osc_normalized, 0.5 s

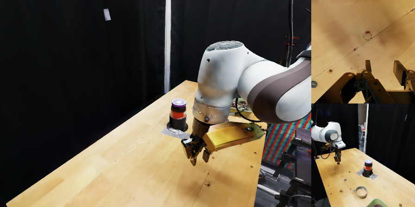R 470 304 81, 2 2 -100, 54 84 3, 42. Camera 357 658 484, 55 -67 -50, -78 -63 -1

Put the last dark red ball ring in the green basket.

[0.020, 0.350, -0.027, -0.005, 0.002, -0.001, 0.05]
